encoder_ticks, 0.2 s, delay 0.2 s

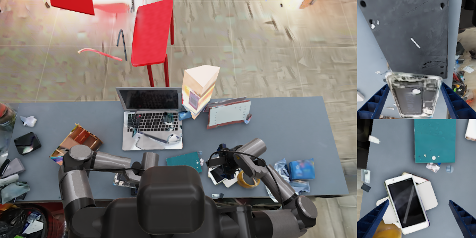R joints -9 -61 17 -116 113 -77 21, 288 -254 111, 6 27 -96, 98 18 12, 101. L joints -65 37 -89 -114 -125 -89 -88, 230 137 65, 3 24 -97, -99 17 1, 78. Camera 0 -45 1351, 39 -1 -92, -3 -100 0
1942,1350,2241,726,3337,1169,2288,101,1308,2465,1039,752,628,1034,1050,78

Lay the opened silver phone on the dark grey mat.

1826,1351,2441,730,3408,1133,2254,101,1253,2300,1043,911,700,1030,946,36
